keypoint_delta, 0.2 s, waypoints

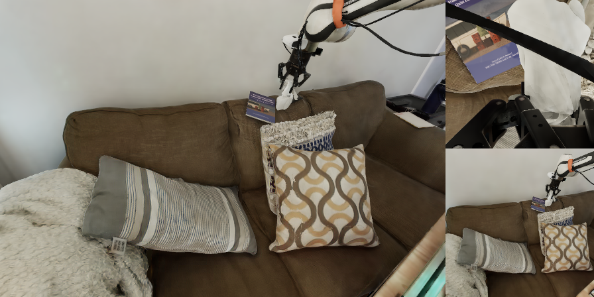R 294 272 880, -14 98 13, 82 19 -54, 41. Camera 947, 3 57 82, 100 -5 0

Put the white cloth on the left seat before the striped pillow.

R502497497526508476462493518
